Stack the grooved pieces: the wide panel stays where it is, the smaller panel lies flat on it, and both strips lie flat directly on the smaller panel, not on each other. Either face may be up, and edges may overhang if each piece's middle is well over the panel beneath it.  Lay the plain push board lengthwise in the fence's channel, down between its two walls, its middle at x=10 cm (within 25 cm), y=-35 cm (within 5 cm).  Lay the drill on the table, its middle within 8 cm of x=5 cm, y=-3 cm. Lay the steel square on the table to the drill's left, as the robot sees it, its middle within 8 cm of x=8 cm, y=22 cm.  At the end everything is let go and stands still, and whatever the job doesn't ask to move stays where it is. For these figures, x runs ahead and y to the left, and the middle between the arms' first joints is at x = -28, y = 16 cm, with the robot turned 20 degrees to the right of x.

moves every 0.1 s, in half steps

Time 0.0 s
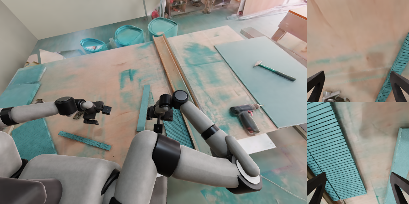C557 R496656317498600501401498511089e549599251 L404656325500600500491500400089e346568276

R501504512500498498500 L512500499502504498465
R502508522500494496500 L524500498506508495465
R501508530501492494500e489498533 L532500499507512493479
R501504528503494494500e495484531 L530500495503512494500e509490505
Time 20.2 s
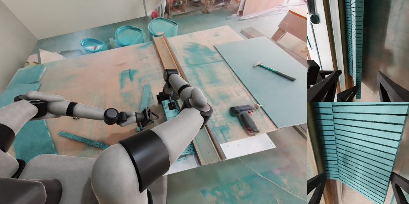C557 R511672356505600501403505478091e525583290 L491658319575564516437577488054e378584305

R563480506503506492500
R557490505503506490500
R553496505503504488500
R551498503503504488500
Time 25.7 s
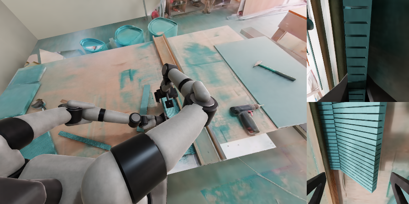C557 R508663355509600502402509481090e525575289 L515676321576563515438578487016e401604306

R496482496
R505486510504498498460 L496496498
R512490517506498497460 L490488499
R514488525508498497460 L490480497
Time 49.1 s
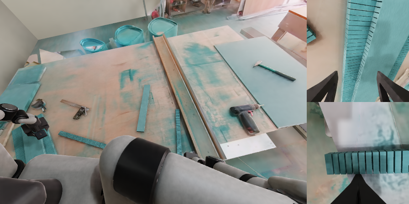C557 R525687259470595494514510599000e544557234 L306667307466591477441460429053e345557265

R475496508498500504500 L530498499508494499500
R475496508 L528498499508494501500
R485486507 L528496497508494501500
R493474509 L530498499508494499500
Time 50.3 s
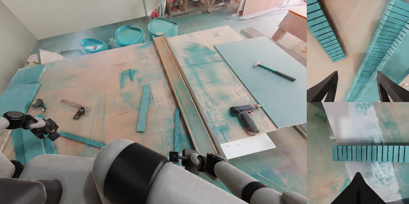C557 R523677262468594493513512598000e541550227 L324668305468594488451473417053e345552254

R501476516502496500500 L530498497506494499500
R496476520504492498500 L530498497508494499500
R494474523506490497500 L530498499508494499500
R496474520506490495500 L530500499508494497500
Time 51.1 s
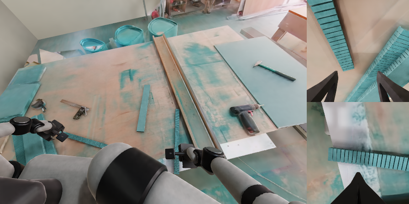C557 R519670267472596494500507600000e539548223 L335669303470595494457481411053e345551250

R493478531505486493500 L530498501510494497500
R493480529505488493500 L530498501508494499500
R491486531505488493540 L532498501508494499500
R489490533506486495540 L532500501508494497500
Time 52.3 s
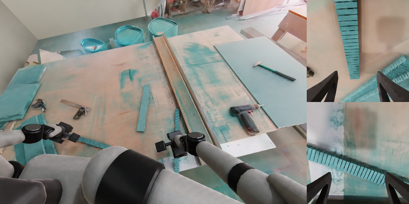C557 R512668282482598497474498597075e541551229 L351669302471595505469496405053e345551249

R485494534506486495500 L532506499
R483494534506486495500 L526508496502498498500
R485494536505486493500 L526508496
R485494536505486493500 L528508495502498498500
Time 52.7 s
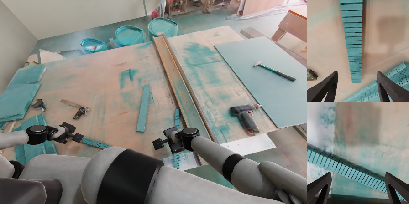C557 R509668287485599498466496594075e543553233 L356670301471595507470497405053e345552251

R483494534506486495500 L526508496
R483494532506488495500 L524508496502500498500
R485494534505488493500 L522508496502500498500
R483492536507486493500 L520508496
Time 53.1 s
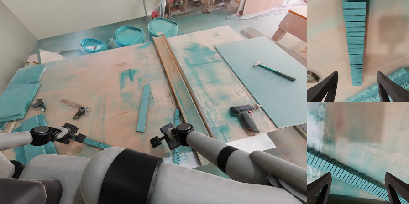C557 R506668292488599501457494590075e544554238 L359671301471595508471499404053e345553253

R483492536508486495500 L520508496
R483492532506486495500 L522508496502500498500
R487494533505486493500 L518506496
R487494533505486493500 L518506496
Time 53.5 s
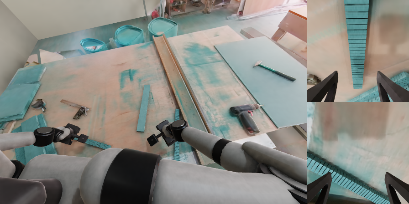C557 R502668297490599503448492585075e544556242 L361672301471595509471500404053e345554255

R487494535505488493500 L516506497
R491496535505488493500 L516508497
R491496535507488493500 L516506497
R491494533507488493500 L514506497
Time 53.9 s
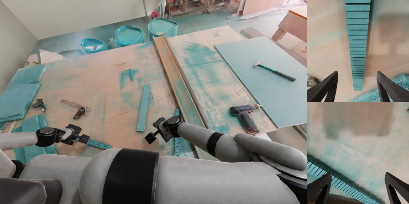C557 R499668302493600506440491580075e544558247 L363673301471595509471500404053e345555256

R489494533505488493500 L514506497
R491494537505488493500 L514506497
R489494537507486493500 L514504497
R489494533505486493500 L514504497
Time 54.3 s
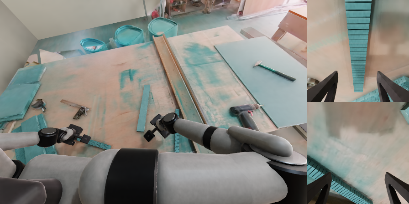C557 R497669308496600509433491574075e544560252 L364673300471595509471500404053e345556258

R487494531505486493500 L512504497
R487494535507488493500 L512504497
R487494533506488495500 L510504497
R489494535505488493500 L510504497
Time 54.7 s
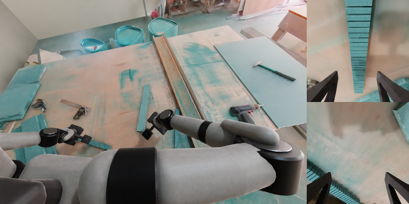C557 R494669313497599512426490567075e543562256 L365674300471595509471500404053e345556259

R491494533507488493500 L510504497
R487494531505486493500 L510504499
R487492535505486493500 L512504499
R488492539507488493500 L510504499
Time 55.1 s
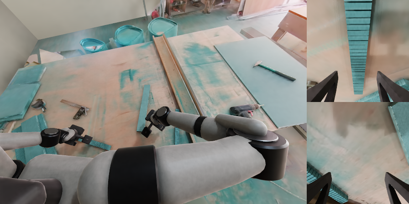C557 R491669318500599515420491559075e542564261 L366675300471595508471500404053e345557259

R485494536508488495500 L510502499
R487494533506488495500 L510502499
R487494533505488493500 L510502499
R487494533507488493500 L508502499
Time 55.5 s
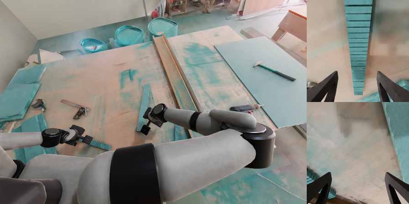C557 R488669323501598518415491552075e541566265 L367675300471595508471500404053e345557260

R487494531505488493500 L508502499
R487492533505488493500 L508502499
R487492535508488495500 L508502499
R485492536508488495500 L506502499
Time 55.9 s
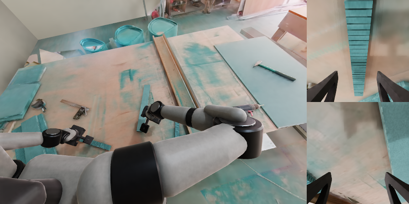C557 R485669328502598522410492543075e539567269 L367675300472596508471500404053e345558260

R487492535508488495500
R485490536508488495500
R485492536506488495500
R485492536505488493500
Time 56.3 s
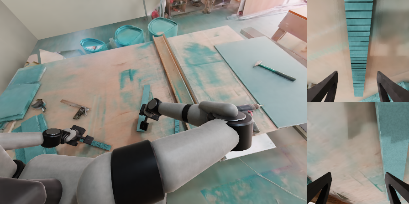C557 R482670333503597525406494535075e537569273 L368675300472596508471500404053e345558261

R485490536507488493500
R485490534508488495500
R485490538508490495500
R485490538508490495500
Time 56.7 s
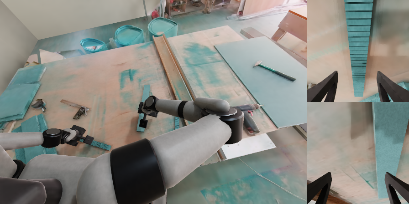C557 R479670339504596528404496526075e535570277 L368675300472596508471500404053e345558261

R483492534506488495500
R485492534506490495500
R483492538508492497500e491516515
R481494536506492497500e491518515
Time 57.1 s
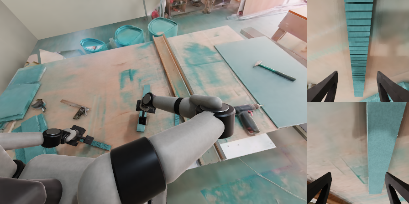C557 R476669345503595532402497519075e532572280 L368675300472596508471500404053e345558261

R485500530504492496500
R490500521504494496500
R488496527504496498500
R489498529504496498500
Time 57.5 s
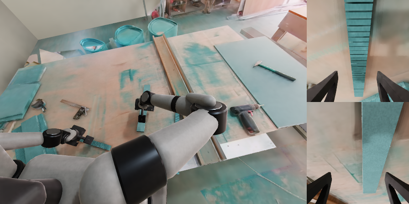C557 R474670349504594534401499514075e530575283 L368675300472596508471500404053e345558261

R487500529504496498500
R486500521
R488498523502498500500
R490498523
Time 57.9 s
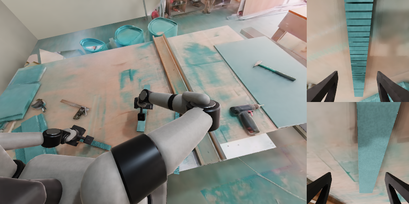C557 R472672352504594534401500511075e528577286 L368675300472596508471500404053e345558261

R488498521504498500500
R488498519
R490498517
R492498519
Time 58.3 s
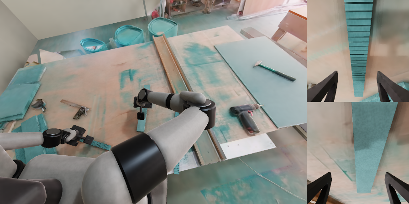C557 R470673355505594535401501510075e526578288 L368675300472596508471500404053e345558261

R492498517
R491498515
R493494513
R493494513
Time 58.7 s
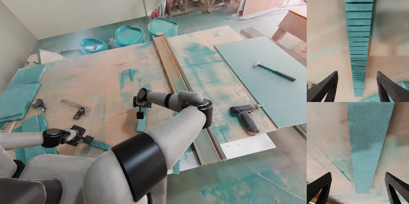C557 R469673356505594535401501510075e525579289 L368675300472596508471500404053e345558261

R493496515
R493498515
R493496513
R493496513
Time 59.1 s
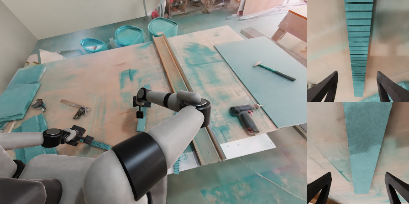C557 R469674357505594535401501510075e524580290 L368675300472596508471500404053e345558261

R493496515
R495496514
R493496513
R493496513
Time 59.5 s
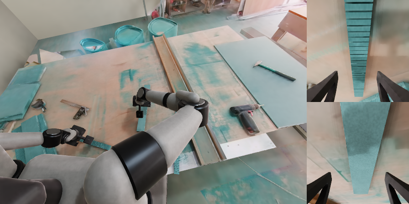C557 R468675358505593535401501510075e523581290 L368675300472596508471500404053e345558261

R493496513
R495494513
R497492510
R497492508
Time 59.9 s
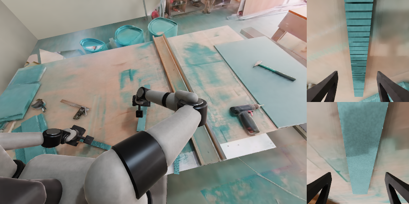C557 R468675359505594535401501510075e522581291 L368675300472596508471500404053e345558261

R497494508
R497494508
R497492506
R498494504
R500496504
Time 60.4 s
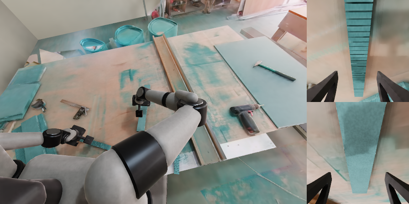C557 R467675360504593536401501510075e522581291 L368675300472596508471500404053e345558261

R500496504
hold
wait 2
R501510506 L498508500
R499518510500498500500 L498518498500498500500
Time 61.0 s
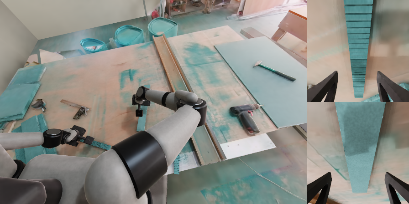C557 R467675361504593536401501510075e522582291 L368676299472596508471500404053e345559261

R497522512 L494522497
R497518506 L494516499
R497516506 L494514501
R497516506 L494514503
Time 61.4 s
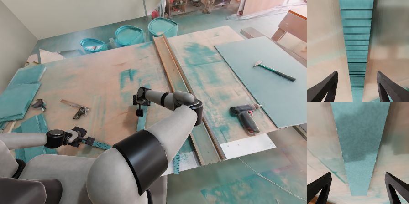C557 R467678363504593536400501510075e520584292 L368680299473596508472500404053e345561264

R497518506 L494514501
R496516504 L494514501
R496514504 L494512503
R498514502 L494510503
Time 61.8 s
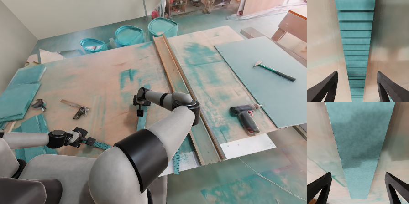C557 R467681364504593536400501510075e518586293 L368682299473596508472500404053e345563265

R498514502 L496510500
R496512502 L494508503
R496508502 L494506503
R496508500 L494506503
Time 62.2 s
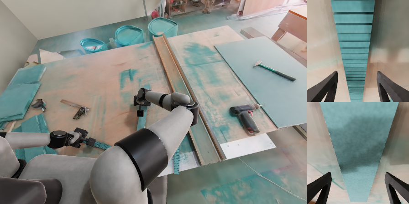C557 R467683364504593536400501510075e518588293 L367684299472596508472500404053e345564266

R498510500 L496508504
R500514500 L496508502
R500512500 L494506503
R500510502 L494506503
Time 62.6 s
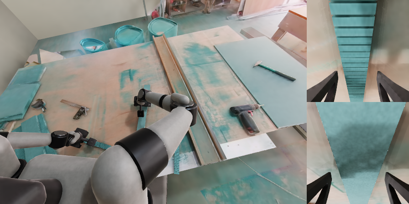C557 R467685365504593536400501510075e517589294 L367685299473596508472500404053e345565267

R498510502 L494508503
R498508502 L496508502
R498510500 L494506503
R498510500 L494506503
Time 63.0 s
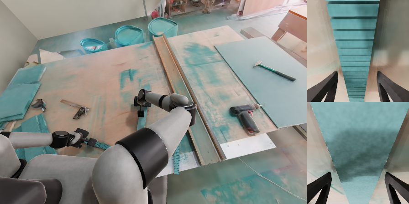C557 R467686365504593536400501510075e516590294 L367686299473596508472500404053e345566268

R498510500 L494504503500500502460
R498508500 L496504502500500502460
R498504500500500500460 L496502502500500502474
R498502500500498500460 L496500500500498502486
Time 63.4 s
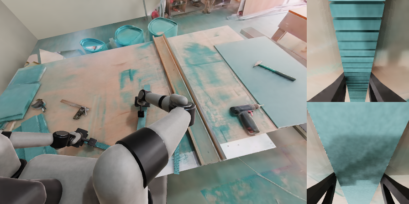C557 R467687365504593536400501510055e516590294 L367687299472596508472500404028e345567268

R498502500500498500474 L496502500500500500486
R498502500500500500485 L496502500500500500486
R500502500500500500485 L496500500
R500502500500500500485 L496500500
L496500500
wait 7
R500480498 L488480501
R500456498 L478460500
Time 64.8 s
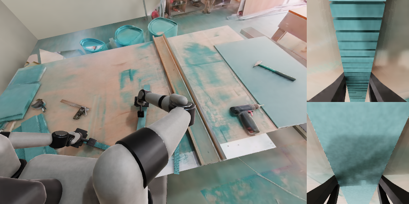C557 R466686365503593536400500509050e517589294 L365685298472596508472500404028e345564266

R506418499500504500490 L462428504
R519394506502508500490 L461408508
R529422509502512502490 L461428510504502502490
R533458511502516504490 L469458509
